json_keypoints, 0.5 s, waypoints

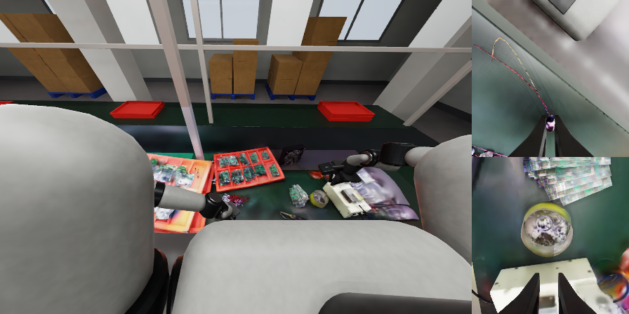R 389 -373 173, 0 10 -100, 100 2 0, 14. L 276 94 14, -3 -2 -100, -65 76 1, 6. Base. Camera 63 61 669, 70 -1 -72, 0 -100 1
{"right": {"points": [388.4, -384.4, 292.4, 371.9, -372.9, 172.9, 405.5, -372.2, 173.1]}, "left": {"points": [279.2, 95.7, 134.2, 267.5, 103.8, 14.3, 284.6, 84.0, 14.2]}, "base": [0.0, 0.0, 0.000]}

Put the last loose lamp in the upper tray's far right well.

{"right": {"points": [388.6, -384.5, 292.5, 371.7, -373.1, 173.0, 406.0, -372.4, 173.2]}, "left": {"points": [304.2, 115.4, 206.9, 297.1, 117.3, 86.7, 315.3, 106.1, 87.3]}}
